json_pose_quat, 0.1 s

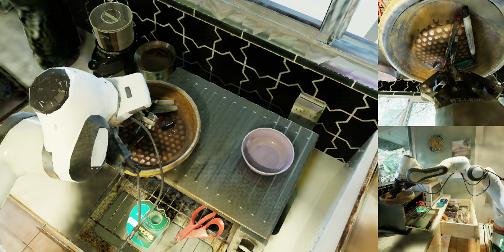R 803 254 298, 52 6 -85, -14 99 -1, 20. Camera 516 -121 987, 41 34 -85, 65 -76 1
{"arm": {"position": [0.803, 0.254, 0.298], "rotation": [0.274, -0.071, 0.959, 0.014], "gripper": 0.020}}

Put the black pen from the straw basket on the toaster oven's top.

{"arm": {"position": [0.790, 0.256, 0.284], "rotation": [0.274, -0.089, 0.957, 0.029], "gripper": 0.021}}
